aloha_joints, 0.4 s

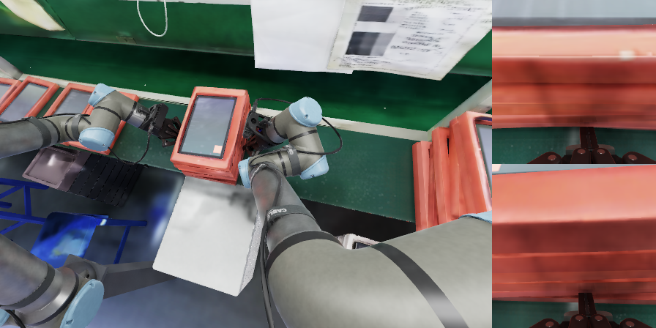R joints -59 -127 -100 -25 122 -57, 592 -41 47, -3 62 -79, 100 5 0, 0. L joints -81 -117 -112 -45 54 96, 578 197 41, 4 -61 -79, -100 -6 0, 0. Camera 274 -212 739, 34 21 -92, 25 -96 -12
[-1.413, -2.036, -1.949, -0.784, 0.938, 1.683, 0.00, -1.038, -2.210, -1.741, -0.441, 2.133, -1.002, 0.00]

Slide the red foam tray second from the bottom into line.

[-1.414, -2.036, -1.958, -0.767, 0.937, 1.672, 0.00, -1.041, -2.223, -1.726, -0.456, 2.140, -1.025, 0.00]
